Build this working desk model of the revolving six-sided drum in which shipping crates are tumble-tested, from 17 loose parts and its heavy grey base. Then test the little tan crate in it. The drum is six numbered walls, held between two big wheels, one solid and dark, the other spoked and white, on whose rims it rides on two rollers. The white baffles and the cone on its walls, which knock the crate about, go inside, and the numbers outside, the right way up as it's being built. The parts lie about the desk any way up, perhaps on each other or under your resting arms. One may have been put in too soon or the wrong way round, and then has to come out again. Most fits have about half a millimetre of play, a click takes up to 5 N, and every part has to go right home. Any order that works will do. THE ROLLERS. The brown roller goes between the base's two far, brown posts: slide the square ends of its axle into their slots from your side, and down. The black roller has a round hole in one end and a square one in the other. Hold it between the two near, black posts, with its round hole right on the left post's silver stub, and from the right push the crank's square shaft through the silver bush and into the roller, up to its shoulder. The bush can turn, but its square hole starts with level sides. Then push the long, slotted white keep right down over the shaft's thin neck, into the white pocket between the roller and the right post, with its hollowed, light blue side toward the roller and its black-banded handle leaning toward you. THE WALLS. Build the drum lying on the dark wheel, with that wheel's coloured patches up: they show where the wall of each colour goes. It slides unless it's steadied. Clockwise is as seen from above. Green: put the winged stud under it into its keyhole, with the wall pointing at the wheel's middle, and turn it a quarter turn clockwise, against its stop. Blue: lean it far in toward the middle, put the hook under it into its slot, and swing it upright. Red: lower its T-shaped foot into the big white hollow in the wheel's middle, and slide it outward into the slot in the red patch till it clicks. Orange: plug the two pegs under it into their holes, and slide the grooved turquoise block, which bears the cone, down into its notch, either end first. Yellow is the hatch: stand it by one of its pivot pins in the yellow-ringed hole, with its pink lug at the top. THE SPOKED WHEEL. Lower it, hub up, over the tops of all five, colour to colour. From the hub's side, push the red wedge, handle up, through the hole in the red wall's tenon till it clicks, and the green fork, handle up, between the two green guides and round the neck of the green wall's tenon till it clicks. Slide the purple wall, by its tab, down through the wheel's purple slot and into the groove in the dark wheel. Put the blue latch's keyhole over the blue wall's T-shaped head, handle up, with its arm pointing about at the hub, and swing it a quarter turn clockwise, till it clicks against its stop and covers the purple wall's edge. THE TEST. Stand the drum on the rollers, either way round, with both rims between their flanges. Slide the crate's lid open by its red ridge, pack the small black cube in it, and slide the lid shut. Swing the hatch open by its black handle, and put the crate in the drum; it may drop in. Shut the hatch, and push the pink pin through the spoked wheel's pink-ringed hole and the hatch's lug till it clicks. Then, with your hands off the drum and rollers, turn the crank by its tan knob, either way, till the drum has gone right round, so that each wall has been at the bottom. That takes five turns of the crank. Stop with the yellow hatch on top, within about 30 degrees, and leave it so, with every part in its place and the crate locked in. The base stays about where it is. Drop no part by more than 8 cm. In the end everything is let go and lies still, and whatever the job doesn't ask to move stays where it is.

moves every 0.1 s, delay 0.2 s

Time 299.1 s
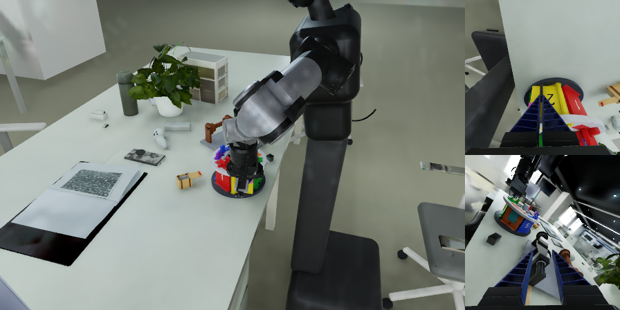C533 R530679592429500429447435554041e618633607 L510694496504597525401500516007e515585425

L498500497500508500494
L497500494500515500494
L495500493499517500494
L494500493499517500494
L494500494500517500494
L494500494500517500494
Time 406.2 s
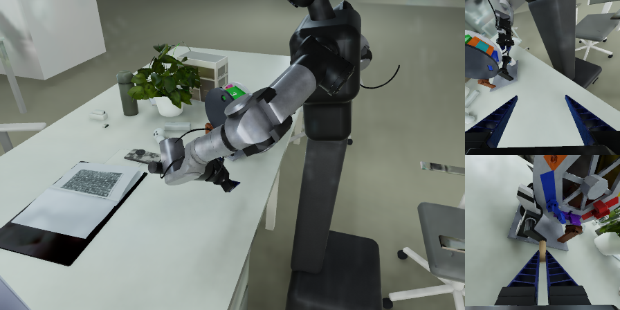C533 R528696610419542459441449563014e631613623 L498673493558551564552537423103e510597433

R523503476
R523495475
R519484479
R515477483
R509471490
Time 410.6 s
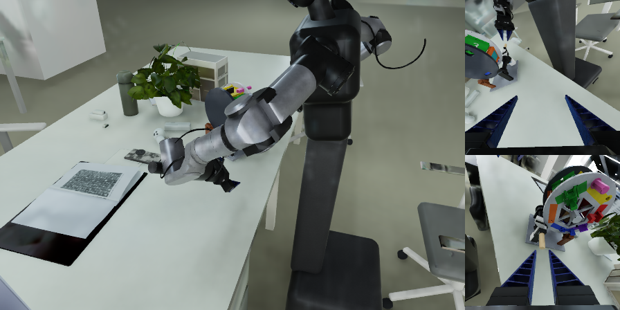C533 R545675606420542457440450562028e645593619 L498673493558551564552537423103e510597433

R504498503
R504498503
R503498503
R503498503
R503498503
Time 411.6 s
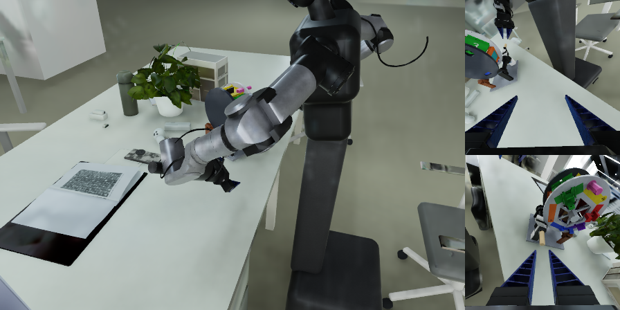C533 R548673608420542457440450562028e647591618 L498673493558551564552537423103e510597433

hold
hold
hold
hold
hold
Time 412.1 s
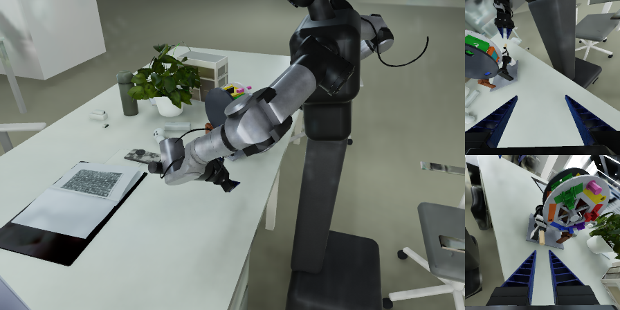C533 R548673608420542458440449562028e647591618 L498673493558551564552537423103e510597433

hold
hold
hold
hold
hold
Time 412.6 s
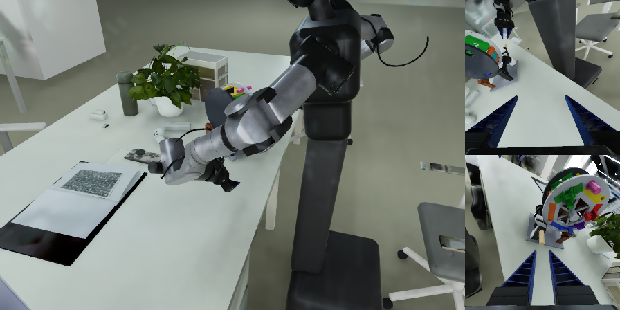C533 R548673608420542458440450562028e647591618 L498673493558551564552537423103e510597433

hold
hold
hold
hold
hold
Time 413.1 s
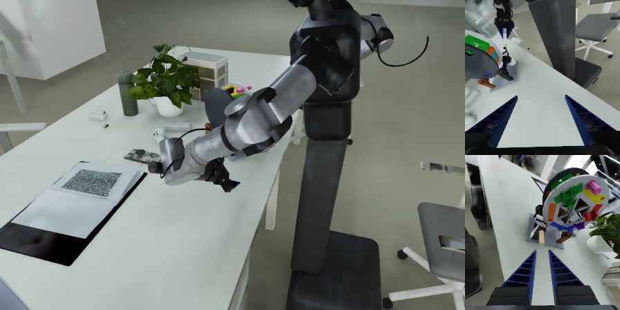C533 R548673608420542458440449562028e647591618 L498673493558551564552537423103e510597433

done
